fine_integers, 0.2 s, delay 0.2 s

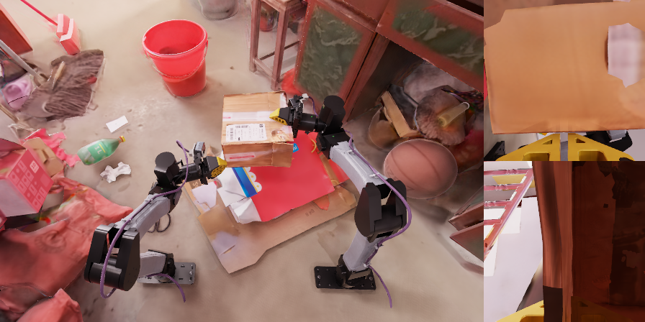R 431 -51 359, 18 98 0, -3 1 -100, 3. L 304 110 270, 32 -95 -2, 2 -1 100, 0. Camera -115 21 966, 53 3 -85, 3 -100 -2
43072,-5057,35894,-15596,1653,-1151,293,30387,11020,26999,15688,2692,2423,0

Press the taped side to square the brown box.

43102,-5062,35895,-15594,1667,-1165,0,30822,11095,27029,15618,2898,2584,0
